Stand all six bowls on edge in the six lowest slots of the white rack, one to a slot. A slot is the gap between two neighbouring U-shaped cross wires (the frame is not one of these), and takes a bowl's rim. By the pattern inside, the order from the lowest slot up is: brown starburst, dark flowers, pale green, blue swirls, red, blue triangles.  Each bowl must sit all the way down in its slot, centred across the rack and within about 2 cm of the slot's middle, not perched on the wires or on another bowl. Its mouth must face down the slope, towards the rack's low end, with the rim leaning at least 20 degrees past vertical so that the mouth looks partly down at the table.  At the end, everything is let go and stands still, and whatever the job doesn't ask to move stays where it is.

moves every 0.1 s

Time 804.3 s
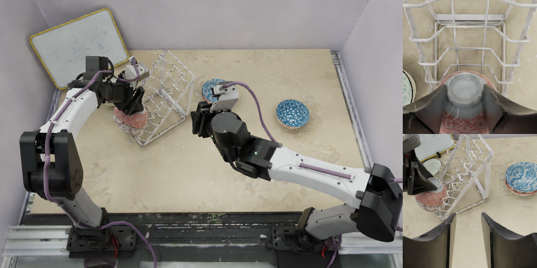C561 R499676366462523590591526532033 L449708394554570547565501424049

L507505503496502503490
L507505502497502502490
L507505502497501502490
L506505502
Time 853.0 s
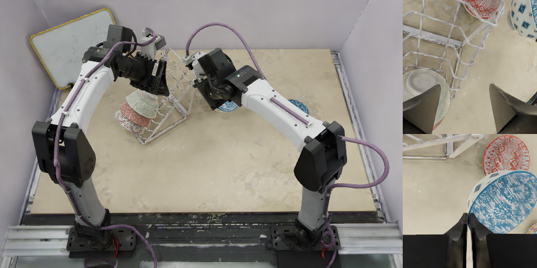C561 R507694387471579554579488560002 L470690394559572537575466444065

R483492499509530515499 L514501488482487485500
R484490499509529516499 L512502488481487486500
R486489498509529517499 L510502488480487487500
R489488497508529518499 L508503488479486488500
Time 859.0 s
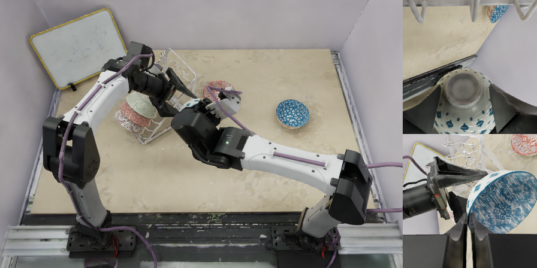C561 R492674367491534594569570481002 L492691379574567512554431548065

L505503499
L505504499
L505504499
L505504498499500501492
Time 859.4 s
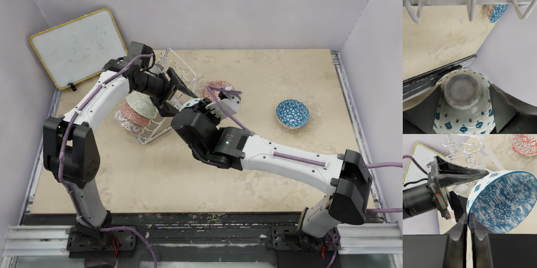C561 R492674367491534594569570481002 L492690379574566513554431548064

L504505498499500501492
L503505498499500501490
L504504499499500500495
L504503499500500500492
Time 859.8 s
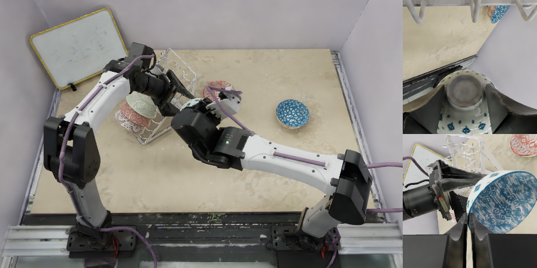C561 R492674367491534594570569481002 L492691379573567513554431548054

L504502498500500500495
L504502498500501500460
L503501497500501500460
L503500497500501500460
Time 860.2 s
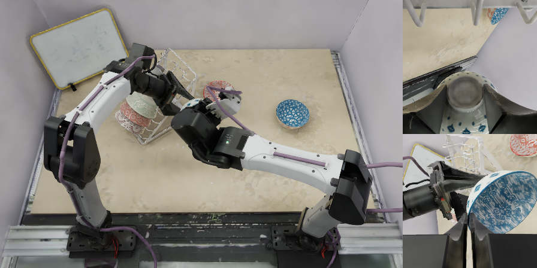C561 R493674367492534594570569481002 L493692379573567513554431548048

L503500497500501500460
L502500497500501500460
L502500498
R498499500 L502500498
R498499500 L502500498
R498499500 L502500498
R498499501 L501500498
R498499500 L501500498
R498499500 L501500498
R498499500 L501500498
R498499500 L501500498
R498499500 L501500498
R498499500 L501500498
R498499500 L501500498
hold
R499499501501500501525
R499499501501500501525
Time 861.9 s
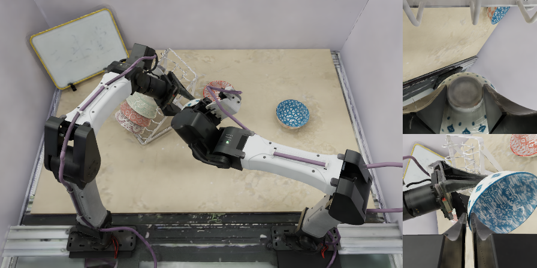C561 R492674368491533594569570482015 L494692378573567512555431548048

R499500501500500501521
R503505499 L496498503
R504505499499501497500 L495498504
R504505499499501497500 L495498504
R504505499499501497500 L495498504
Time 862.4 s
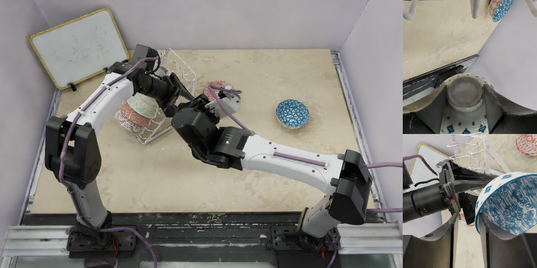C561 R491673368489533594568572483026 L495692377573567511555432548048

R505503496499501497500 L495498504
R506502493499501497500 L496498504
R509497483499502497500 L496498506
R512492474499502497500 L496497508
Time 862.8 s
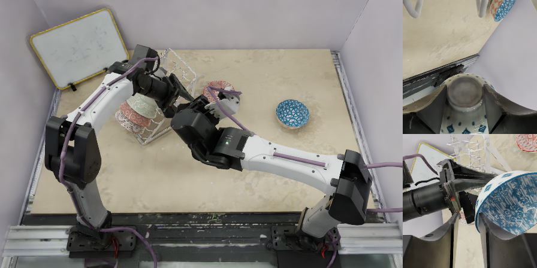C561 R490673366488534593567572483026 L494693377573568510556433549048

R515488470500502496500 L493496514
R521485473501503496500 L490495520503500499490
R523486484501504496500 L488492523508503499490
R522492492501505495500 L487493522511505500490
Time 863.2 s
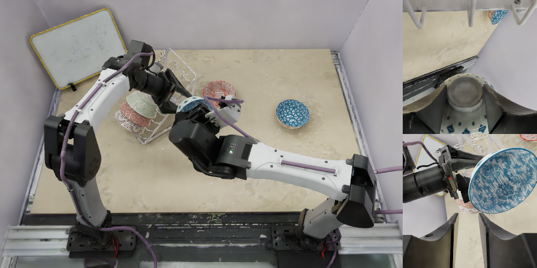C561 R490670358485534593566574484026 L491691380573568513556431546048

R519497497501505494500 L484494517516509501490
R517501498501504493500 L483491515520511501490
R516500498501504493500 L482490514523512502490
R515500498501503493500 L482487513525513502490
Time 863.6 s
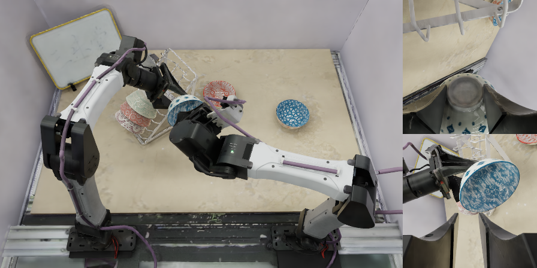C561 R491670358488534593566573483026 L485690383572567517561427531048

R517500498499503494500 L482483512527513502490
R516499499497502496500 L482478511529514502490
R520504508490501497500 L482474510531514501490
R523510518484500497500 L483471510532514501490
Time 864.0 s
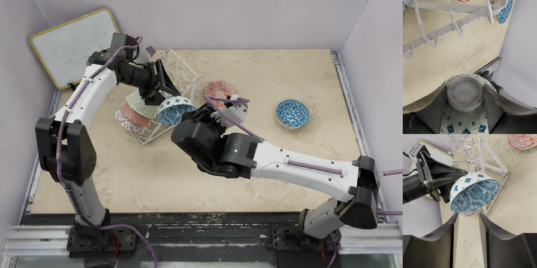C561 R495669359491536593568570479026 L480688385572566522566425508048

R525520528479499497500 L484472511531513501490
R524529531476497496500 L486475511529512502490
R515533524476495496500 L489479512525510502490
R509539523475493496505 L490481512524509502490
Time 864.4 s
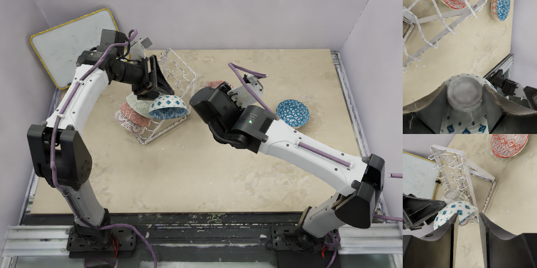C561 R505670370494551586566567465027 L476684385573563527567427486048

R507544524475492495505 L490481513524508502490
R508545525475492495500 L489480514525508502490
R511544525475491496500 L489481514525507502490
R510541524476491498500 L489483514524507503490
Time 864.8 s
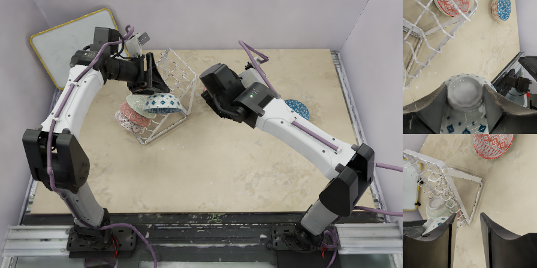C561 R510678380495567574567558453030 L473681387574560532568433469048

R511541525476490499500 L490486513523507503490
R506535516481491499500 L492491512518505502490
R506536515481491500500 L492492512518505503490
R508537515481491501500 L492492512518505503490
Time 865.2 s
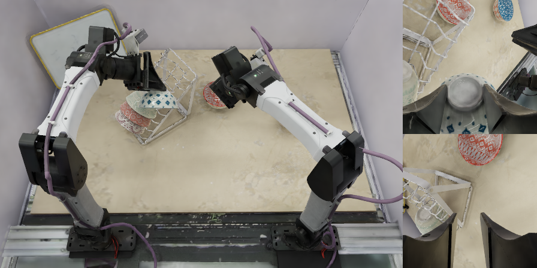C561 R515685388493577563568550446030 L470679388574557536568440457048

R512537522480491502500 L490490513521505504490
R511533518483493501500 L492490512518504503490
R512536516483492501500 L491489513519504504490
R510537513483491502500 L491488515520504504490
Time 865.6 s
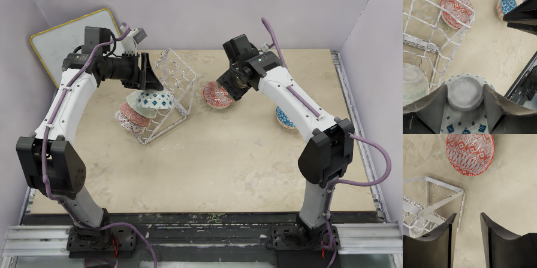C561 R520692396492585552568543441030 L468678389573555539567449447048

R513539518482491504500 L489489516521504505490
R512535514484493503500 L490490515518503504490
R515538513484493504500 L490488515519503505490
R513538511484493505500 L489488516520503505490
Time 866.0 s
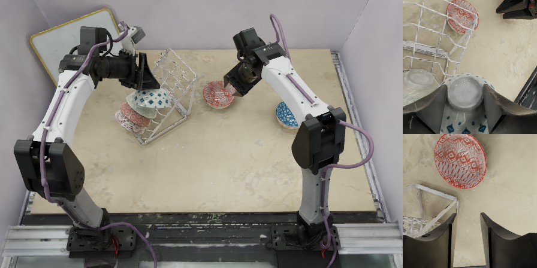C561 R526700403489590542568538437030 L466677391573553543567458439048

R514539515484492506500 L487487517522504506490
R512547513485493505500 L483484519525504507490
R511550506486494504500 L483483521526505508490
R504544498489494504500 L485484519524505507490
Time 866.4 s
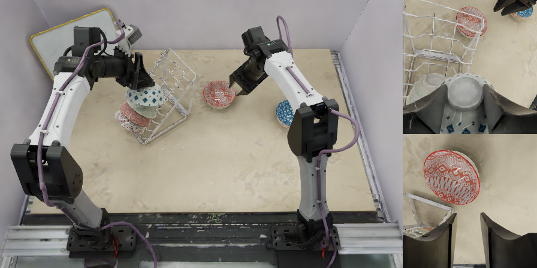C561 R531709409486593533568533435030 L462675393572551548566472430048

R499530495492494504500 L484486520525506508490
R497524495494495503500 L483487521526506508490
R497522495494496503500 L486489518522505507490
R498522495494496502500 L490494516518504505490
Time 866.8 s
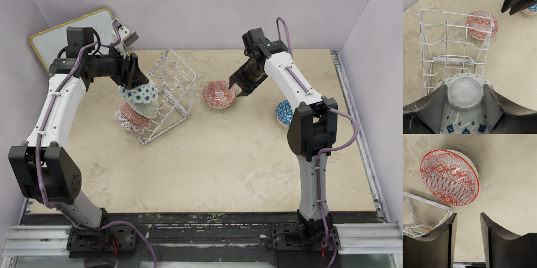C561 R531710409484593532569534436030 L458674396571548551564487424048

R498522495494496502500 L495497513514503503490
R498522495494497502500 L496500511512502502490
R499521495495497502500 L496500511511501502490
R500515496496498501500 L495498512511500501490
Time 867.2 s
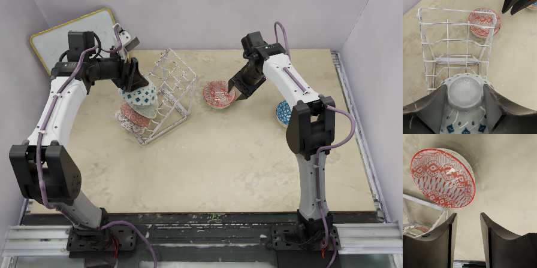C561 R530716408483595527571531437030 L458678397572547551562491422048

R501505498 L495497512511500501490
R500497501 L495497512511500501490
R500495501 L496495511510499501490
R500496501 L496492511510499501490
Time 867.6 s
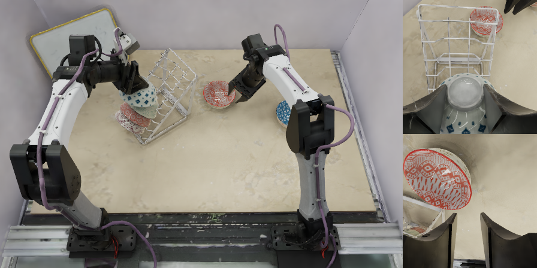C561 R530717407482595526571531437030 L457680397572547551561492421048

R500496501 L496489510509499501490
R500496501 L496488511509499501490
R500496501 L496489510508499501490
R500496501 L497489510508499501490
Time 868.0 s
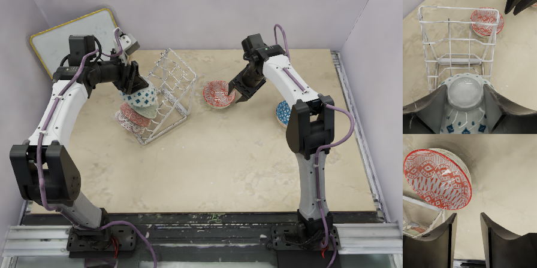C561 R530717407482595526571531437030 L457680397572546552561494421048

R500496501 L497490510508499501490
R500496501 L497492508506499500490
R500496501 L498495505504499500490
R499496501 L498499503
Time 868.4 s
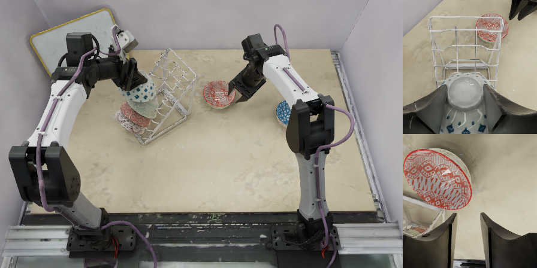C561 R530717407482595526571531437030 L457677400572542556562499421048

R499496501
R499496501 L500503499
R500497501 L500504499
R500498500 L500503499
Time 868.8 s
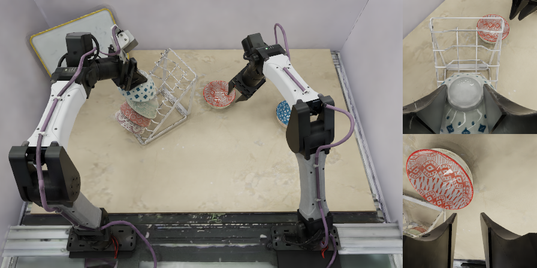C561 R530716408481595526571531437030 L457677400572542556562500421048

L500502499
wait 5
R498508499501501501500 L502502504505499499490
R496518499503500502500 L504501509511498499490
R494528501503500502500 L506511506509498499490
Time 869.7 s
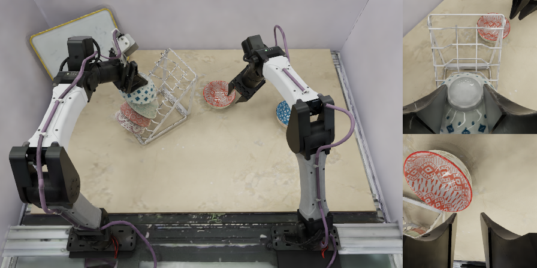C561 R530720407482595526571531437030 L457680399571541557562500422048

R491533504503500502500 L506513505507498499490
R489527511505501502500 L506512505505498499490
R489527514504501502500 L508512505504499499490
R491526508 L507513504501499501490
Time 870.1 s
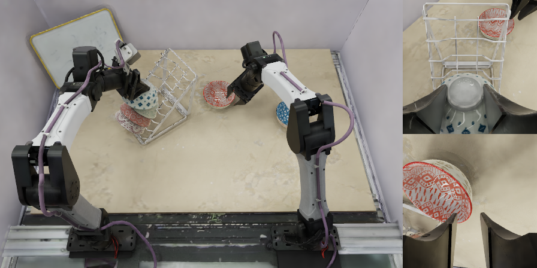C561 R529724410480593531570536438030 L457687399571540558563501422048

R493526503 L506515503499499502490
R494526499 L505514503498499503490
R495524497496500499500 L505516503496499504490
R496524495496500499500 L505516504496499504490
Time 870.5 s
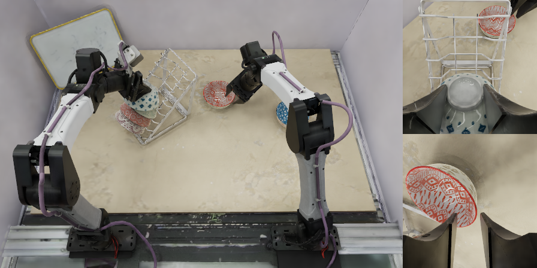C561 R529725411479592533570537439030 L458688399570542558563501423048

R496523495496500499500 L505517504495499505490
R496522495496500499500 L505516504494500505490
R497521495496500499500 L504516504493500506490
R499517495497500499470 L503515504493499506490
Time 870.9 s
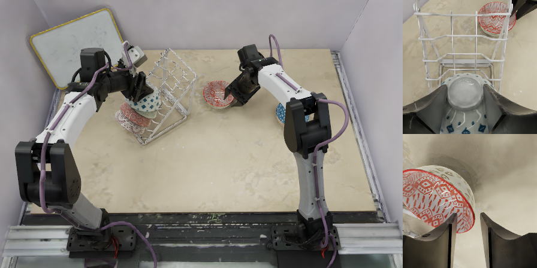C561 R527729410480593530570535438026 L459690400569545557563501422048

R500508497498501500470 L502515504493499507490
R501499501501501500480 L502514503493499507490
R501497500 L502513504493499507490
R502497501 L502513504493499508490
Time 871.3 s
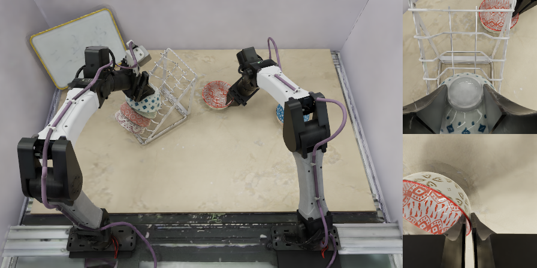C561 R527731410480594529570534437005 L460692400567550555563501423048

R502497501 L502513504493499508490
R501497501 L501513504493499508490
R501497501 L501513503493499508490
R501497500 L501513503493499508490
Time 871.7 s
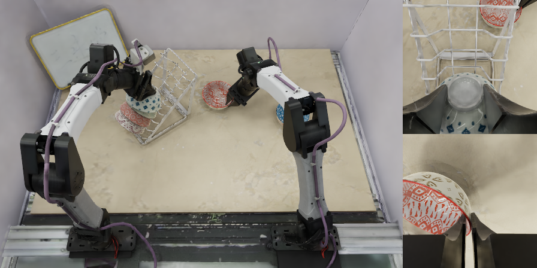C561 R527731410480594529570534437005 L461694401564555553564501423048

R501497501 L502513503493500508490
R501491501 L502514503493500509490
R501484501 L502514503493500509490
R501475501 L502513503493500509490
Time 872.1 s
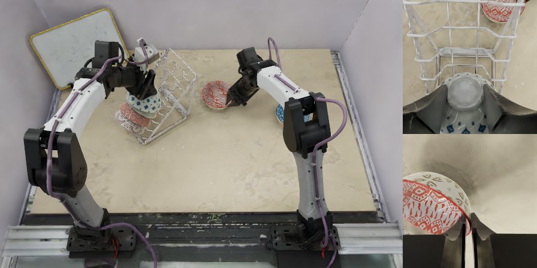C561 R527731410480594529570534437005 L462695402561561551564501423048

R501468501 L502513502493499508490
R501463501 L501512501493499507490
R498465504502499502496 L501513501493500507490
R496469506503499503496 L502514501492500508490
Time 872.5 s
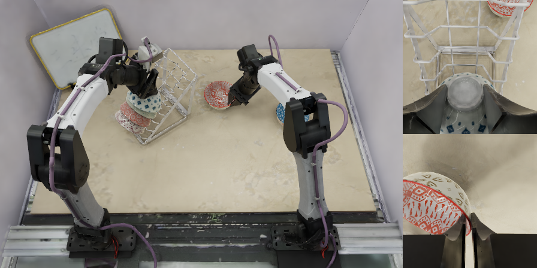C561 R529728408484595526570530436005 L462696402558565549564501423048

R495473506504499504496 L502516501491500509490
R494476507504499504496 L502516501491500510490
R494476508505499504496 L502517500491500510490
R494477508505499504496 L501517499491499510490
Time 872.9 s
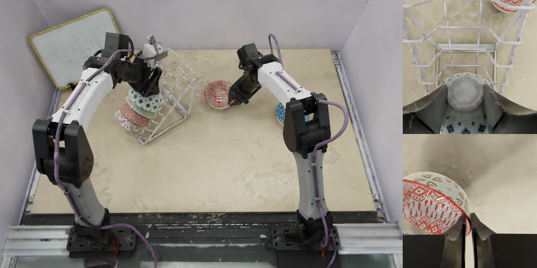C561 R529727408484595526570530435005 L463697403555570546564501423048

R495478508505499504496 L502515500492500508490
R495481506504499503496 L502513502494500507490
R496486503503499503496 L503511503495500505490
R497490501 L505509505497501504490
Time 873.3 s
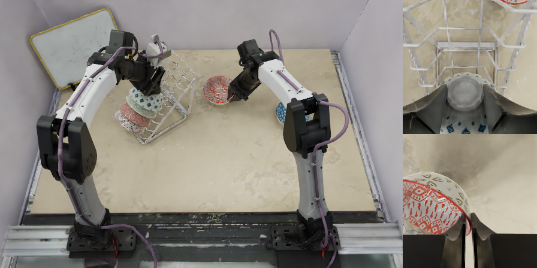C561 R528724410482594529570533437005 L464698404552573544564501423048

R499493500 L505508505497501504490
R499496500 L505508504497501503490
L504508504498501503490
L504507504499501503490
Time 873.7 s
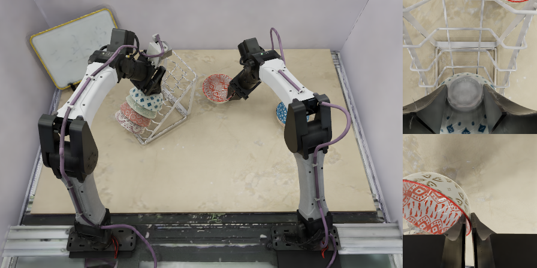C561 R527722410480593530570535437005 L464698404552574543563501423048

L504507504
R501502500 L504507504
L504507504
L504507503
